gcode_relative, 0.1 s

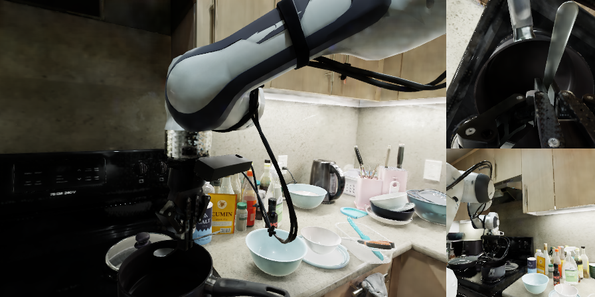R 564 348 211, -2 3 -100, -52 86 3, 9. Camera 175 467 442, 89 -45 -11, -45 -89 3

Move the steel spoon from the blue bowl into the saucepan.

G91 G1 X0.0 Y0.0 Z-11.6 A-0.1 B0.0 C0.2 S0.0
